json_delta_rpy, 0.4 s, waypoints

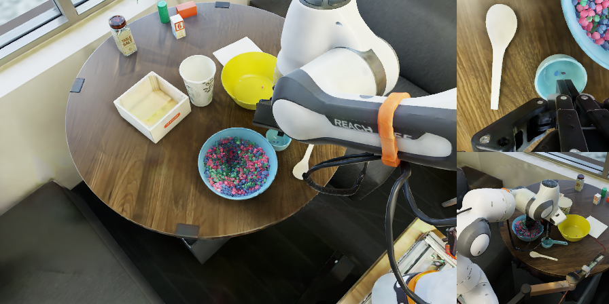R 462 5 72, 0 0 -100, 83 56 0, 3. Camera 264 332 666, 35 -30 -89, -64 -77 0

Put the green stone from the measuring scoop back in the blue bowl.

{"arm": {"position": {"x": 1.5, "y": 10.0, "z": 19.1}, "rotation": {"roll": 0.2, "pitch": 0.0, "yaw": -0.1}, "grip": 0.00}}
